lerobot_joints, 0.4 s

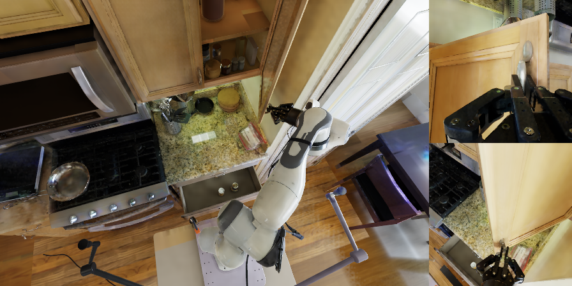R joints -15 -8 -40 -106 59 101 -96, 481 -338 605, 78 42 -46, -49 87 -1, 12. Camera 4 59 1400, 42 -11 -90, -25 -97 0
{"j1.pos": -15.0, "j2.pos": -7.8, "j3.pos": -39.7, "j4.pos": -106.0, "j5.pos": 58.9, "j6.pos": 101.3, "j7.pos": -95.9, "grip.pos": 14}

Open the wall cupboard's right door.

{"j1.pos": -16.8, "j2.pos": -1.3, "j3.pos": -43.0, "j4.pos": -99.6, "j5.pos": 62.0, "j6.pos": 94.1, "j7.pos": -97.0, "grip.pos": 0}
